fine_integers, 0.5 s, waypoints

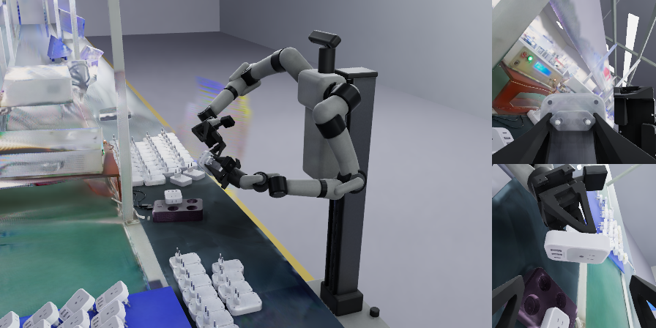R 415 -50 224, 19 95 -27, 60 10 80, 89. L 448 57 205, 62 -70 35, -71 -31 64, 34. Camera 921 1695 819, -32 -88 -34, -94 35 0
41517,-5019,22426,-9016,-21399,-17341,8930,44787,5682,20527,13302,-697,13370,3423

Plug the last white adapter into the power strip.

41433,-5040,22793,-8959,-21317,-17394,9000,44208,2307,21844,11909,-771,13304,0
